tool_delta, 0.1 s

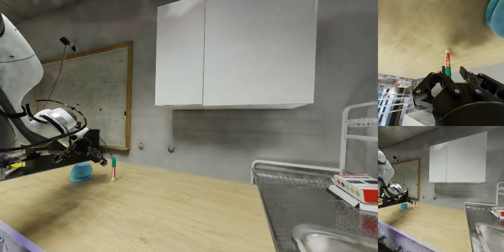R -450 221 715, 62 70 35, -50 0 87, 48. Camera 325, 0 1 100, 100 -3 0

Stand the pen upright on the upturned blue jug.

R499498515500500500494
